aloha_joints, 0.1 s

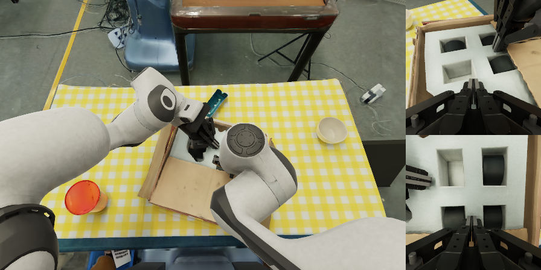R joints 57 -15 -41 -152 -23 143 8, 413 -123 185, 10 -4 -99, -31 -95 1, 1. L joints 9 27 -29 -112 -38 120 79, 499 -71 181, -35 -63 -70, -87 49 0, 1. Camera 228 -34 876, 40 0 -91, -1 -100 -1
[0.152, 0.465, -0.506, -1.950, -0.669, 2.089, 1.384, 0.02, 0.999, -0.256, -0.708, -2.651, -0.399, 2.501, 0.140, 0.02]

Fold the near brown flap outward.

[0.130, 0.492, -0.499, -1.931, -0.647, 2.110, 1.365, 0.00, 1.059, -0.242, -0.779, -2.573, -0.201, 2.342, -0.032, 0.00]
